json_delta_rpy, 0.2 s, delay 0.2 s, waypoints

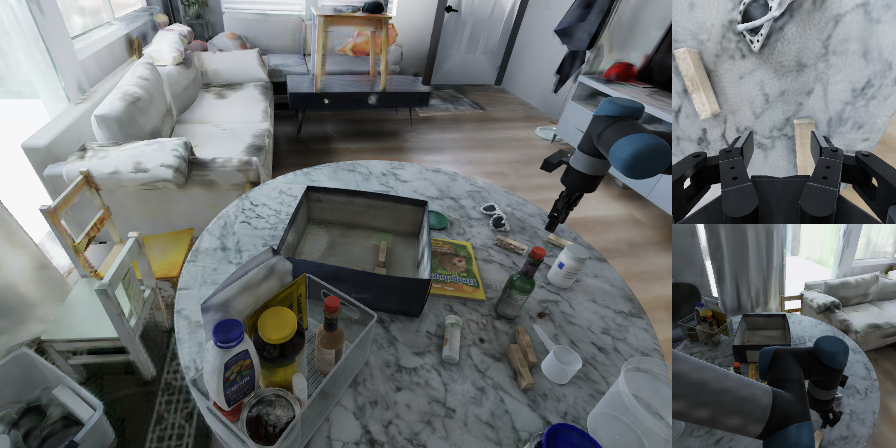R 511 -449 76, 0 0 -100, -1 -100 0, 52. Camera 376 437 585, 57 -54 -62, -66 -75 4

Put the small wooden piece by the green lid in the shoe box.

{"arm": {"position": {"x": -36.1, "y": -29.7, "z": -18.3}, "rotation": {"roll": 0.1, "pitch": 0.1, "yaw": 4.6}}}
